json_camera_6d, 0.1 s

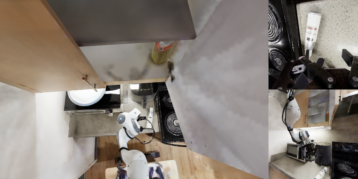R 58 266 1158, 43 20 88, -90 14 41, 78. Camera 1351, 0 -29 -96
{"arm": {"position": [0.058, 0.266, 1.158], "rotation": [0.044, 0.968, -0.247, -0.902, 0.145, 0.407], "gripper": 0.078}}

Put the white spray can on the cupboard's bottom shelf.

{"arm": {"position": [0.087, 0.261, 1.187], "rotation": [-0.063, 0.948, -0.313, -0.930, 0.058, 0.362], "gripper": 0.078}}
